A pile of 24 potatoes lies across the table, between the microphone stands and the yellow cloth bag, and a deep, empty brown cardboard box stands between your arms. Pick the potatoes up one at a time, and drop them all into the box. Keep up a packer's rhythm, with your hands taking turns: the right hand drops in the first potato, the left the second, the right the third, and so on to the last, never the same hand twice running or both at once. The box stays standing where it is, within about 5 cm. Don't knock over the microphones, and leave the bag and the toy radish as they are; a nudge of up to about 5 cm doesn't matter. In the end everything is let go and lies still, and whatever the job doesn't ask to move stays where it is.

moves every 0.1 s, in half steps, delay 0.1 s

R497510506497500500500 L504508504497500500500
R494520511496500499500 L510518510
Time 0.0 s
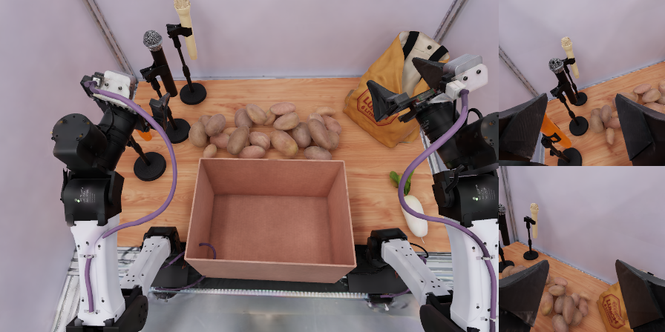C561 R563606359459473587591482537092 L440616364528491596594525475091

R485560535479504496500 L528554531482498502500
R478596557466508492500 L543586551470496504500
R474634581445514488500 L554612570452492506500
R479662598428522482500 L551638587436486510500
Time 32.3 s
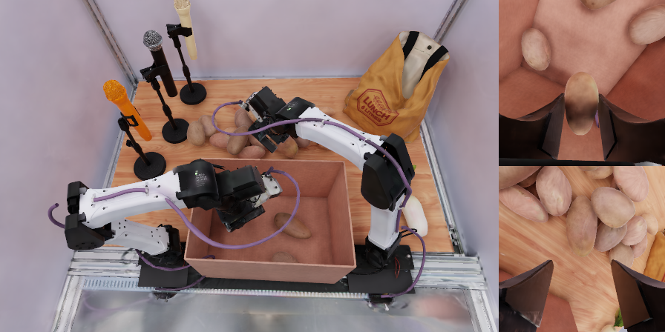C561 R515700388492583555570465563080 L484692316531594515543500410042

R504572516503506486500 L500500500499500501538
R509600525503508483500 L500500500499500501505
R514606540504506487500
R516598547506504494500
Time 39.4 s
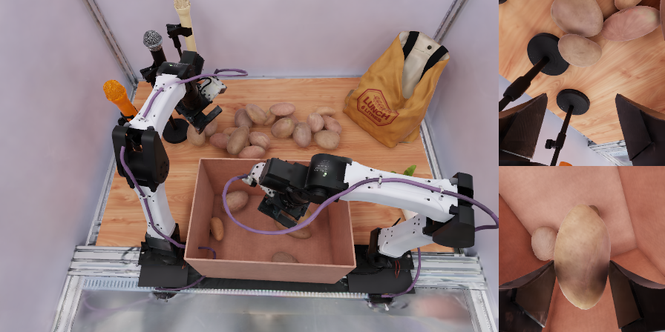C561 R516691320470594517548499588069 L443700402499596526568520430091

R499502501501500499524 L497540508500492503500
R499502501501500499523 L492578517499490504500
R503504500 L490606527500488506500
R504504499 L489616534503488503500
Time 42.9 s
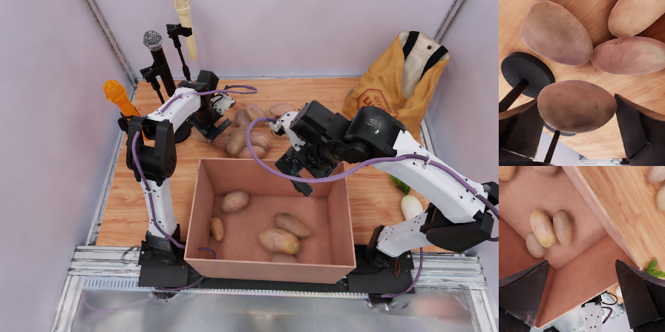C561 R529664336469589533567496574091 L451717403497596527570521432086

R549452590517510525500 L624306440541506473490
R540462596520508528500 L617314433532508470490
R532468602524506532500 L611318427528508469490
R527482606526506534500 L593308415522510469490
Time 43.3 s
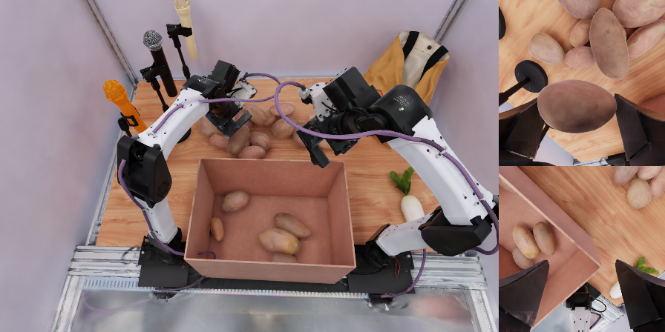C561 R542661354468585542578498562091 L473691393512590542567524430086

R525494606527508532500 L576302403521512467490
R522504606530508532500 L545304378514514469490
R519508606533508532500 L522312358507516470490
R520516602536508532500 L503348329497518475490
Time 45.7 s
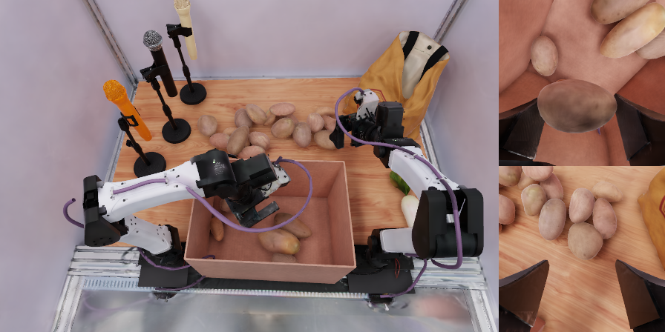C561 R565703392463554576592514536091 L488692322526595516548502412086

R500492503 L501492501
L501496501
L501496501
L503498503
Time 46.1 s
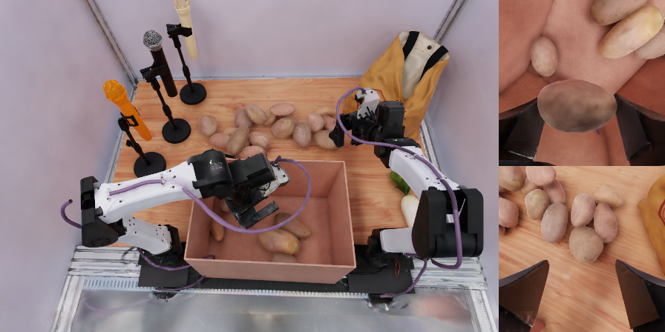C561 R565702392461552576592514537091 L488691322527595516548501412086

hold
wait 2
R493512507491506492500 L501498501500500500514
R487526516483514486500 L501498501500500500506
R478562531473522479500 L501498501500500500506
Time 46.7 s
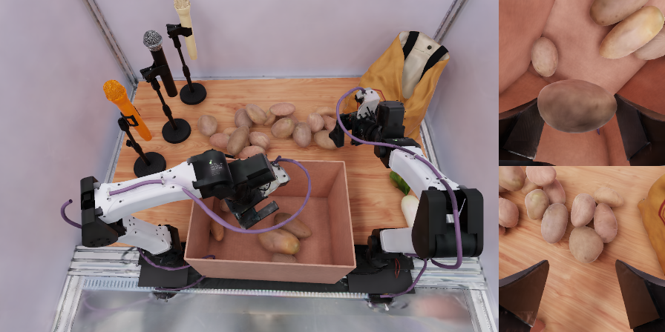C561 R565702393462553576592514536091 L489691322528595517548502412088

R472596545466528475500
R483618545473526479500
R496620541482522485500
R506592537496518490500 L496502499
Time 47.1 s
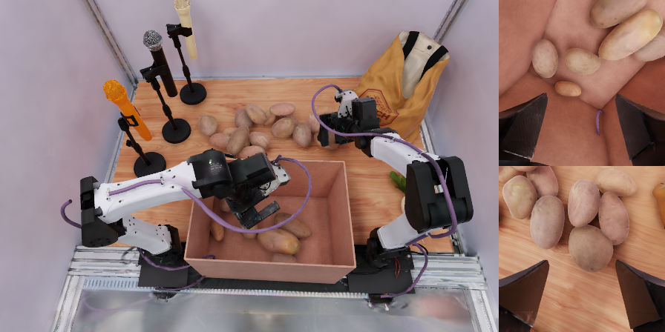C561 R558716397471567569595510530091 L489691322528594517548501412091

R502570541506512494500 L496502499
R500552534507508496500 L496502499
R499544524504506496500 L496502499
R499534516503506497500 L496502499
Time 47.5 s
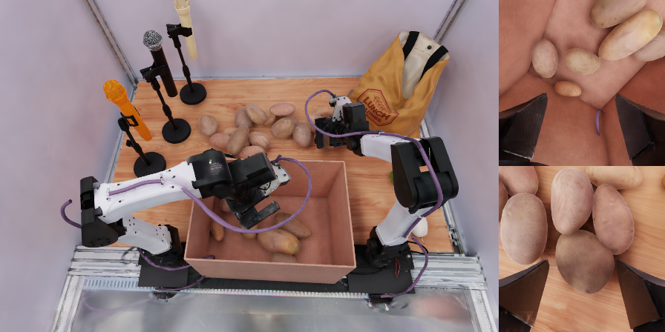C561 R558727402476568569596508525091 L489691322529594517548501412091

R500526508503504497500
R499522504
R500520500
R500522494499504496500
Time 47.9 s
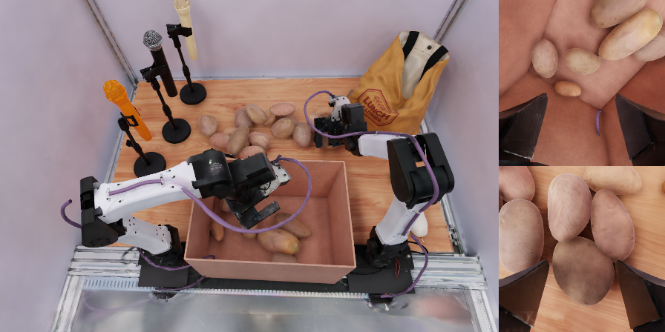C561 R558728404476566571597508525091 L489691322528594517548501412091

R500520494497504494500
R500520494497504494500
R500518494
R501514496
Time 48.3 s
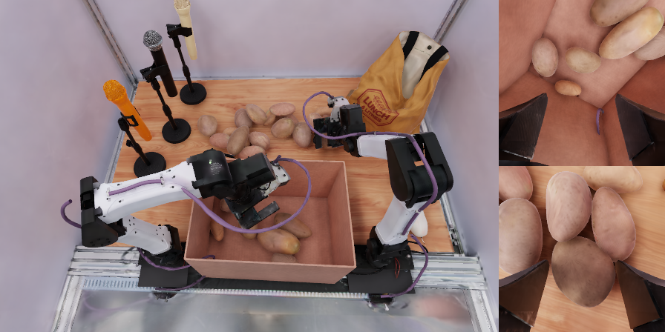C561 R558729404478567571597507524091 L489691322528595517548502412091

R503508497
R503502497
R501500499
hold
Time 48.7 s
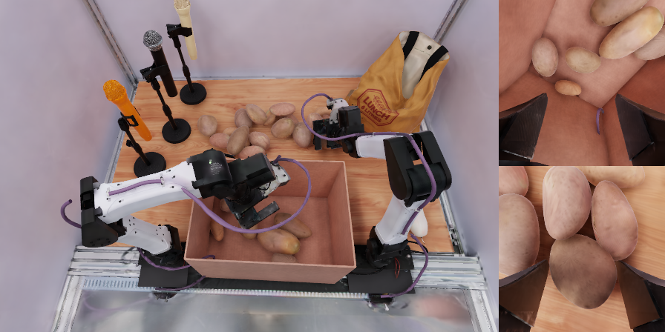C561 R558731404479568571597506523091 L489691322528595517548502412091

hold
hold
R500498500500498500460 L501494499499500499489
R500498500500500500460 L501488499500498497489
R500498500500500500460 L500460503501496496491
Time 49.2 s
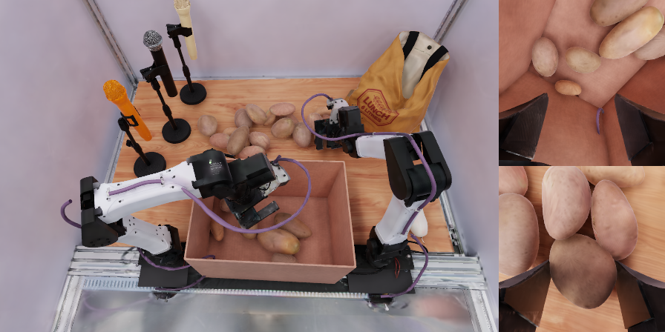C561 R558731404479568571597506523080 L489691322528595517548502412085

R500498500500500500460 L500436506504494493500
R500490500500500500460 L497412517506488491500
R500482500500500500460 L492408523508484494500
R499446493 L483412537508480497500
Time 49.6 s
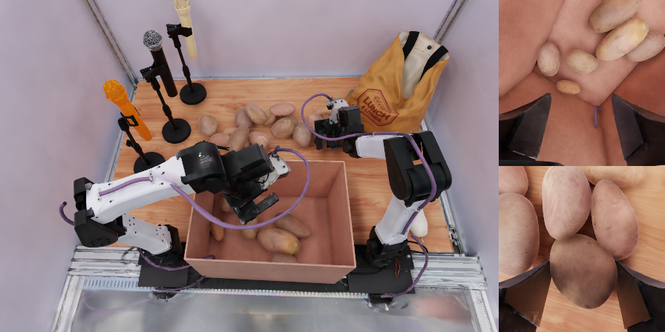C561 R558731404479568571597506523080 L490677323535591521550500413080

R494408489 L476422550508478500500
R484352473503496500490 L473432567510476501500
R470298476510492501490 L474440575511476503500
R456266468517486500490 L476450586511476503500
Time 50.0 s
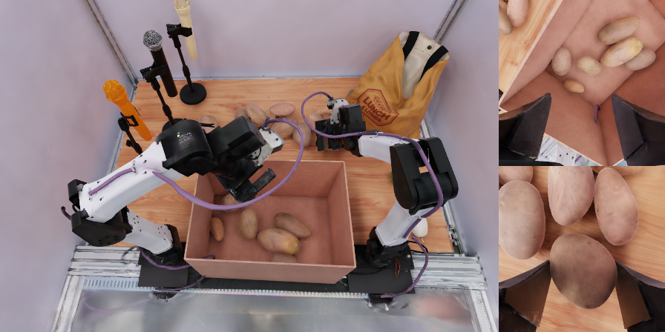C561 R558724399480572567597506523080 L489665330537589528559501419080

R450268451516482499490 L479460595513478504500
R450292425506476494490 L484474602513480504500
R453316405496474490490 L488482606514480503500
R457330393490470484490 L491492609513480501500
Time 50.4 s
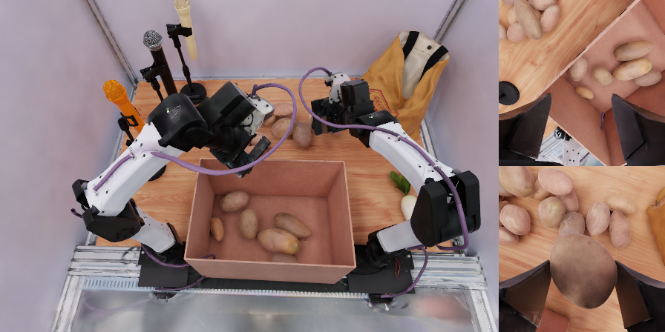C561 R548690394472565571594504533080 L486657344534586538570504429080

R457332381489468483490 L492498613514480500500
R458342363487466482490 L496508617516480499500
R460350350486466480490 L502514620518480496500
R461386332480466477490 L503528619518482496500
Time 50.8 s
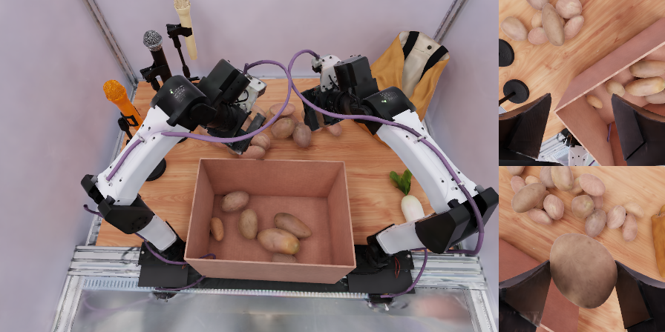C561 R536660376462568563586500552080 L483658361527585545579508439080

R461420321473466473490 L503542616517480494500
R459486314466468469490 L501566607514480497500
R461532309463472466490 L503578602513480499500
R468582322466478466490 L505586595513482499500
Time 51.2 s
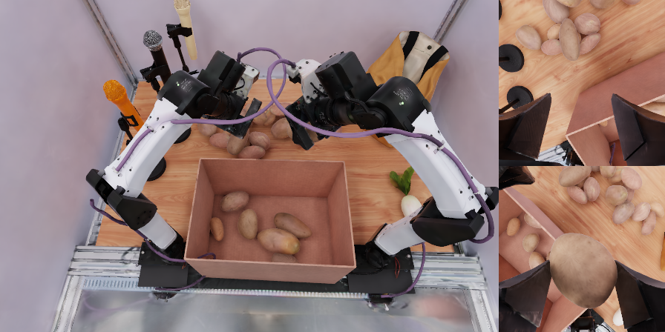C561 R525649352456576548572499569080 L481664373523583551585509447080

R471606342470482468490 L505586592514482497500
R488640387476488468490 L502590586513482496500
R502648421481490473490 L500590582513482496500
R515628473490494484490 L502582572511484497500
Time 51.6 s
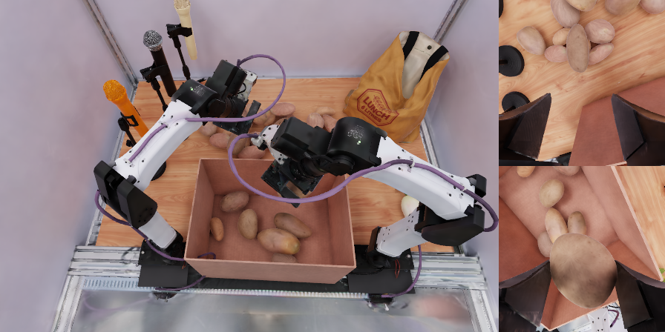C561 R520673324472593523557497582080 L479680383517583554589511455080

R517604508496496496490 L503574562510486496500
R503564520499496507490 L504554549510490496500
R494540520500494511490 L504540541507490496500
R487510510501494513490 L503526531507492496500
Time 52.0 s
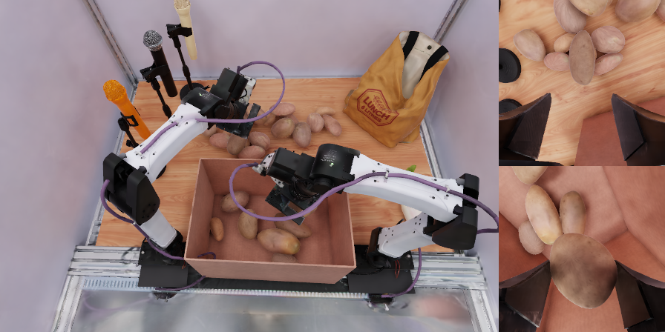C561 R524690325479596520557495582080 L479688388515582556590511458080

R487494504501494513490 L502518524506494497500
R492484503501496510490 L499518518504494499500
R499484501500496508490 L497518514503494500500
R503486500500496506490 L497518514
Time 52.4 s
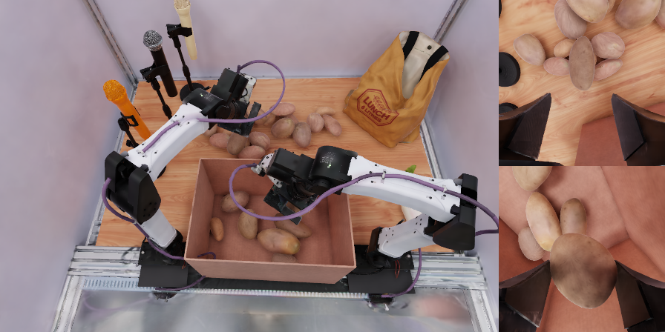C561 R522691325476595521556496583080 L480688390516581557591511459080

R503486500500496506490 L496518513
R503488500 L497516511
R501490499 L497512508
R500496500 L499504504
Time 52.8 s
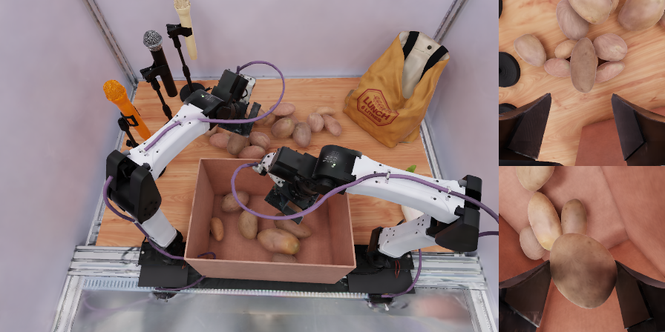C561 R522690325473594520555498583080 L480690391514580558591512461080

hold
hold
hold
hold
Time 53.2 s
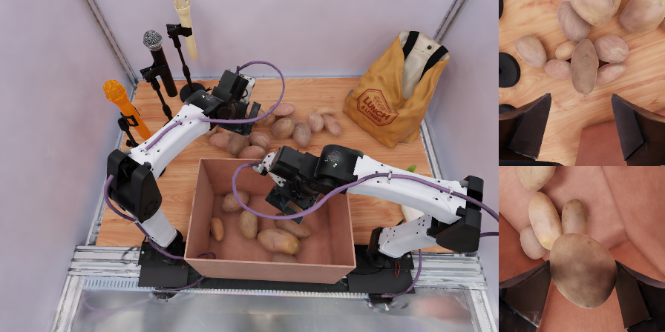C561 R522690325473594520555498584080 L480691392514580558592512462080

R500498500500502500514 L501518504
R500498500500500500512 L504538513497498500500
R500498500500500500512 L506574525
L509602537496496499500
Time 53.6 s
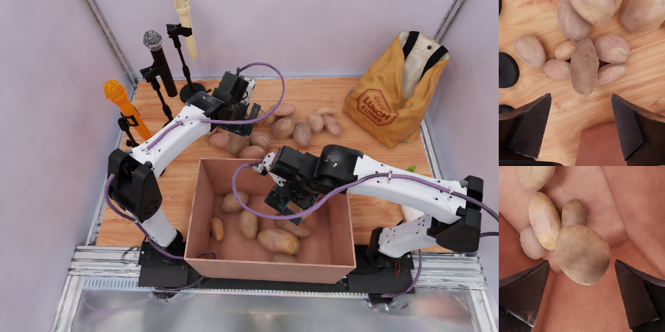C561 R522690325473594520555498584091 L480695393513581558592512462080

L509610540
L510604541
L514578540506502491500
L519560538508504491500
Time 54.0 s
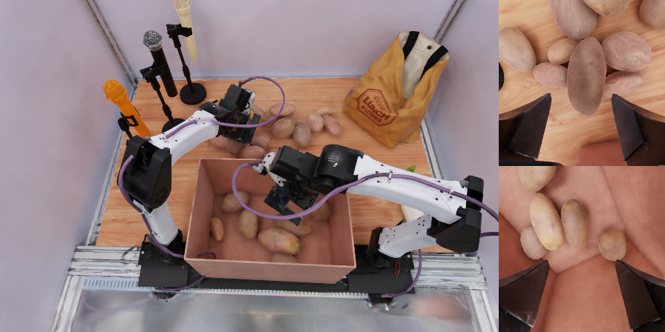C561 R522690325473594520555498584091 L478712396509583554593513465080

L521540532508504491500
L520530525507506493500
L517520517504506493500
L513514513503506494500
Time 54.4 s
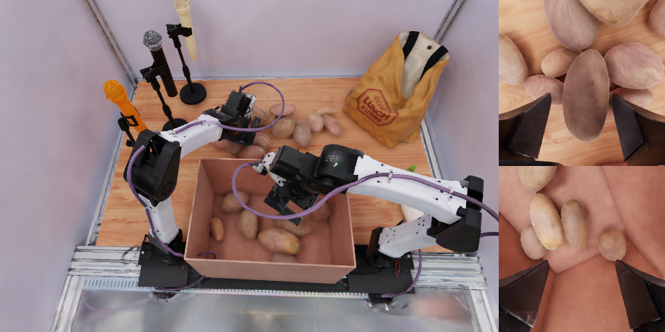C561 R522690325473594520555498584091 L479720400510582557593512466080

L510508507501506496500
L511506503500506497500
L510506499499508499500
L508506497499508499500
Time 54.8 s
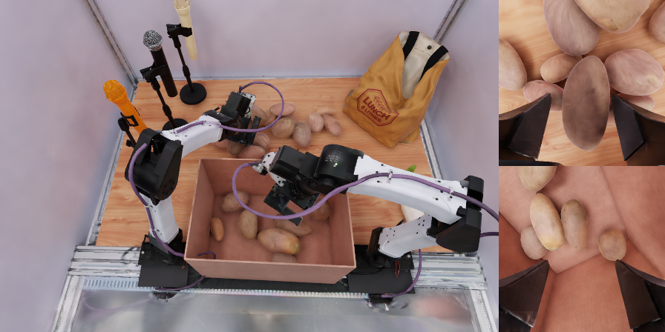C561 R522690325473594520555498584091 L480721402511580558594511467080

L508506497497508500500
L507506496497508500500
L507504496497506500500
L506502497
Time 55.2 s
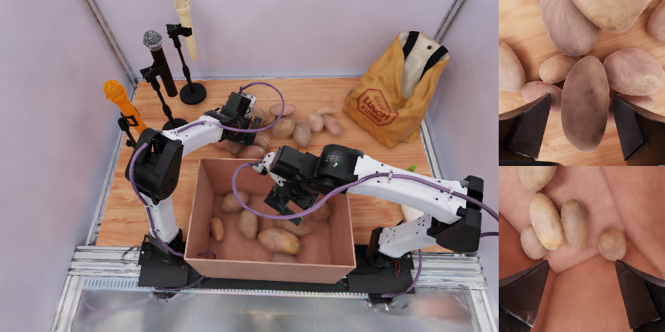C561 R522690325473594520555498584091 L480721402512581558593511465080

L504498499
hold
hold
hold
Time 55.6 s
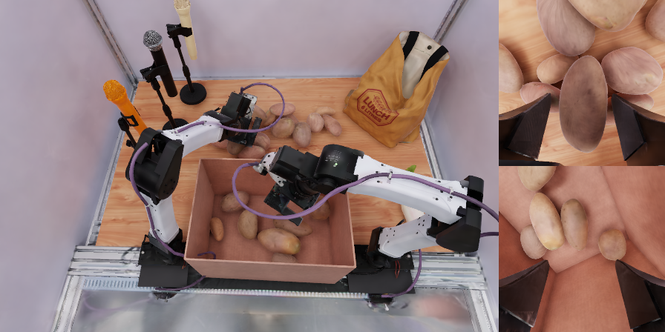C561 R522690325473594520555498584091 L481722401513581557593510464080

R500492500500500500489 L500498500500500500460
R500484500501500501489 L500498500500500500460
R500450492503500506492 L500498500500500500460
R500422483504500510500 L499496501500498500460
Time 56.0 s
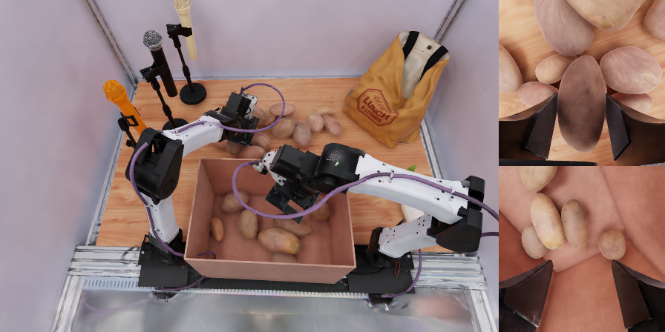C561 R522688325472594520555498584081 L481722401514581557592510463060

R507392479506498514500 L500490500500498500460
R517378480506498517500 L500482500500498500460
R535392515507498516500 L501446499
R550406549509498514500 L501410496
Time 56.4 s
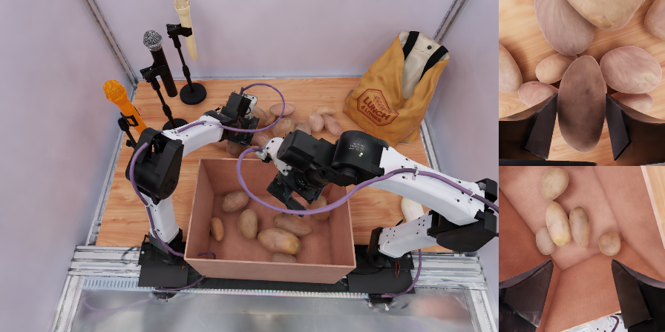C561 R521667324460588524554501584081 L480722400513582555592510463060

R556434589510496513500 L510354493507502496490
R551448607511490514500 L517306491516504490490
R537466613511482514500 L523270477523508486490
R522476614513476515500 L528252460525514483490
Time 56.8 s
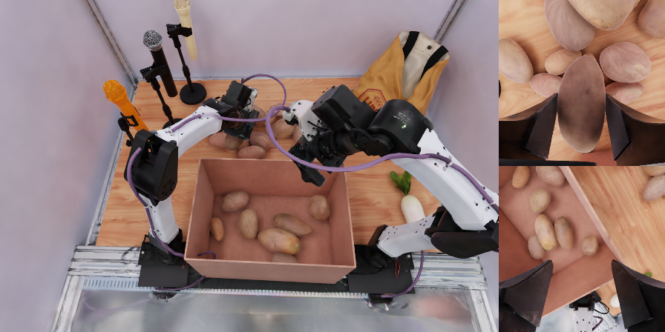C561 R532656342455583533560501580081 L481705400513583554592511462060

R506494622513472518500 L529258439524520484490
R494506632514470520500 L524274422518522487490
R482520637516470524500 L518300397508526491490
R474528640519472527500 L512314377504528493490
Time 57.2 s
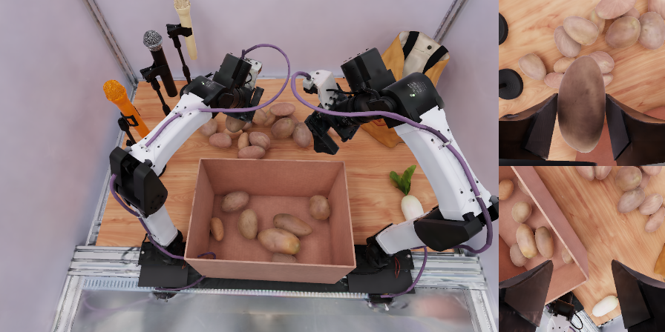C561 R538657361449579534557502582081 L487673393524576561589508454060

R467542636520472528500 L508342347499530496490
R465558635517474528500 L505364322496532496490
R462572635514476528500 L502408299489532497490
R461576636513478527500 L500444289484530499490
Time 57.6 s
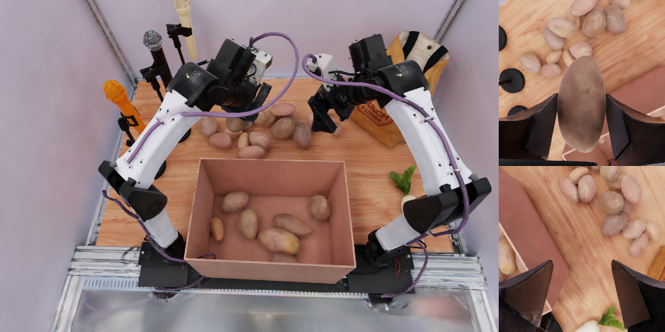C561 R538663378440572534552503585081 L492655375533576555581508441060

R462576635513480527500 L499488291479526502490
R464572633513482527500 L499518299477522503490
R467568633511484525500 L489562323475518509490
R471566634510484524500 L481594346476514513490
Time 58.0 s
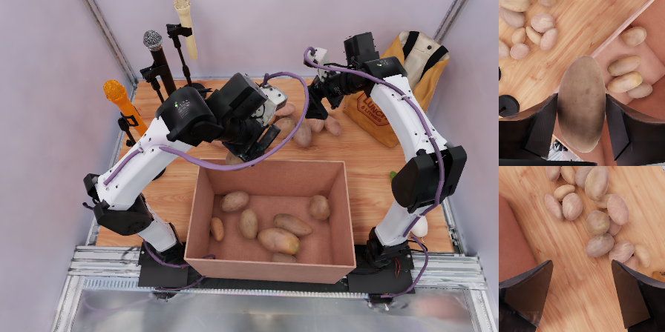C561 R535677399431565532548507588081 L495656338540584536564502423060

R472554636509486523500 L461624405482508516490
R474540637510486521500 L455638452486506514490
R475532616510488518500 L463626497490504507490
R475532596507488516500 L479608518492504500490
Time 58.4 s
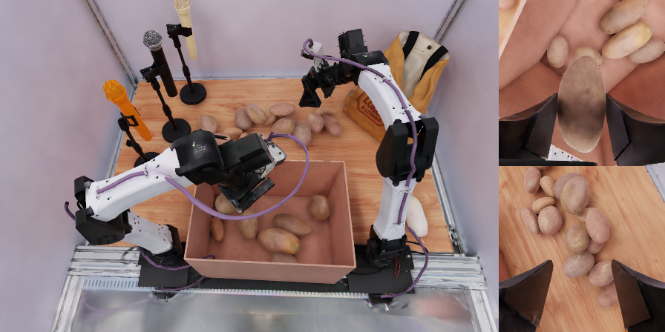C561 R534687421426560532545508589081 L485680325524594522559504419060

R475532557503488514500 L503570523497506492490
R475524534501490513500 L514546517500508489490
R480518511500492508500 L518514507503508486490
R482506507501492507500 L516498504503506486490
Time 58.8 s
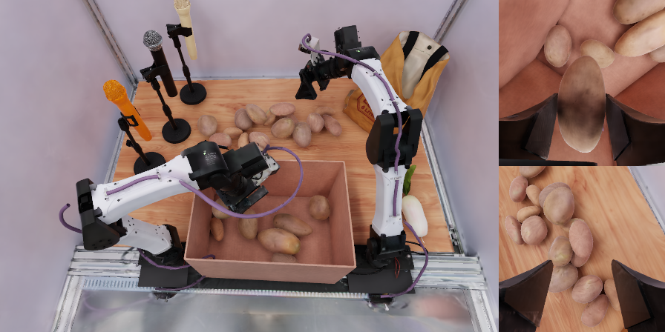C561 R532691428424558531544510590081 L483691327522596519558503419060

R483502506503492508500 L510492504503502489490
R483504506501492507500 L503492503501502490490
R484510501500494506500 L501492501503500492490
R486510503500494506500 L499492501501500493490
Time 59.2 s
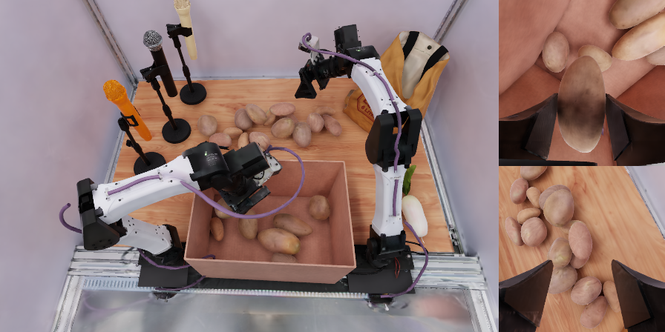C561 R532690428424557531543509590081 L485691328524595519557502418060

R487510501500494506500 L500492500501500493490
R489508500500496506500 L500494500
R492506500
R496504499
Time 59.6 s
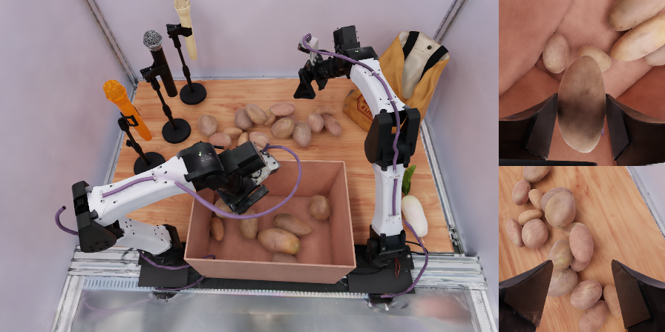C561 R531691429422555529541510591081 L484690328527594520557501418060

R500506497
R503508494
R501502496
R501500496
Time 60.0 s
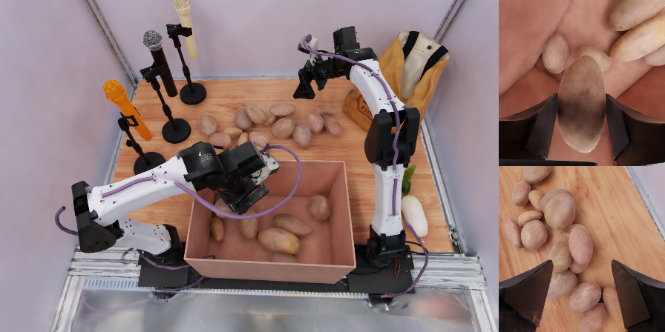C561 R531692429421554529540510591081 L485690328528594520557501418060

R501496499
R501496499
R501496499
R501496499
R501496499
R490514499 L500502500500500500525
R482532499501500499500 L500502500500500500525
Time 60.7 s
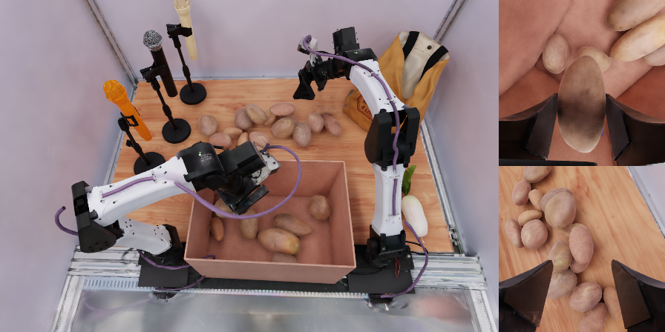C561 R531692429421554529540510591081 L485690328528594520557501418060

R466568503 L500502500500500500524
R449582509508500500500
R442582519513500499500 L496502499
R444578529516502499500 L496502499
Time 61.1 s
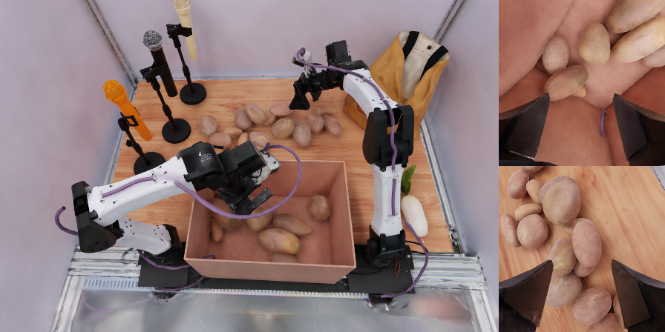C561 R526705426421556525539515591081 L485690328529594520557500418085

R455564537517504500500 L496502499
R466572537511506500500 L496502499
R478572531506506497500 L496502499
R483562526503506497500 L496502499
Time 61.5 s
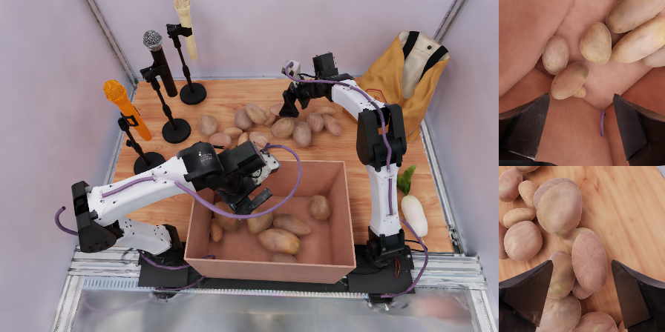C561 R519714428420553527538510592081 L485690328529594520557501418085

R487544521504506496500 L496502499
R490532516503504497500
R493526513503504497500
R497526511
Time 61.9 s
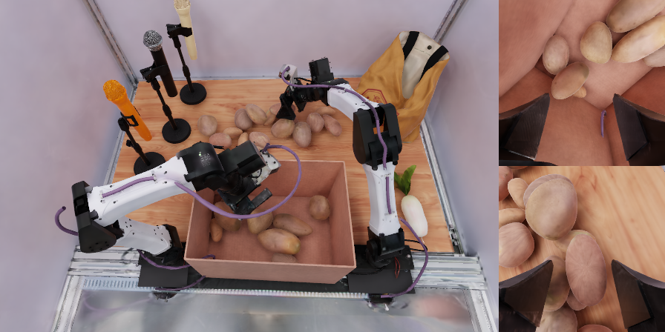C561 R517718430420553528539509592081 L485690328528594520557501418085

R497526508
R499526507
R499528507
R500528506
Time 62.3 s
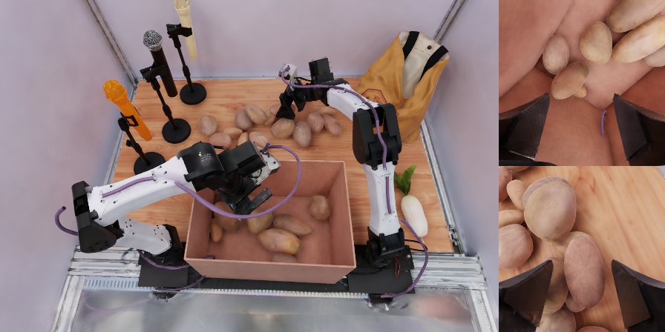C561 R517717430420552529539509592081 L485690328528594520557501418085

R499526504
R500516503
R500504503
R500496503
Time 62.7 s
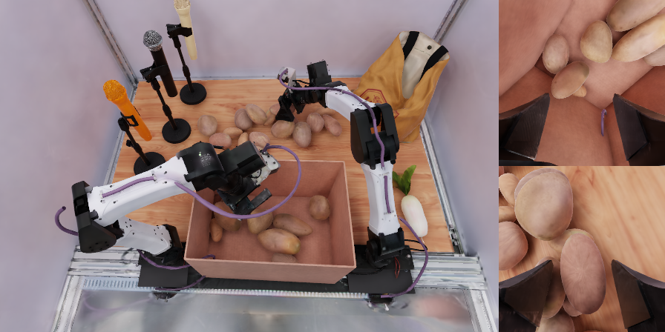C561 R517721431421554529540509591081 L485690328528594520557501418085

R501496501
R500496500
R500496500
R500496500
R500496500
hold
R500496500
R500496500
R500496500500500500460 L501494499501500501507
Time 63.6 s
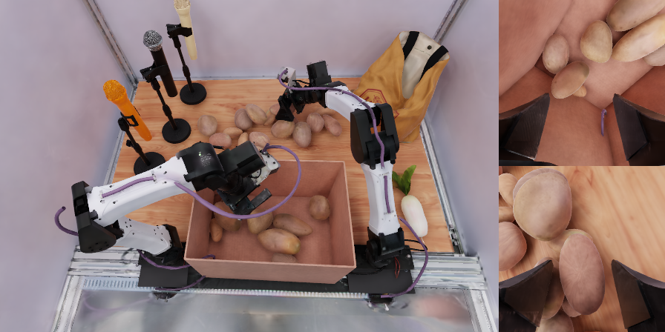C561 R517721431421554530540509591081 L485690328528594520557501418085

R500496500500500500460 L501486499501500501507
R500496500500500500460 L506456494504502499505
R500496500500500500460 L511426489506504494500
R501490499500500500460 L521392484510506490500
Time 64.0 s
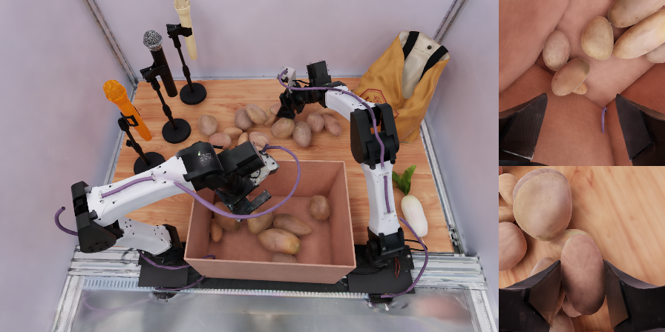C561 R517721431421554530540509591054 L484688327527594520556501417091

R503482497500500500460 L521384479511506491500
R508450486 L501396507513506496500
R515418473 L480410537514504500500
R531376440501500499490 L464426571516504501500
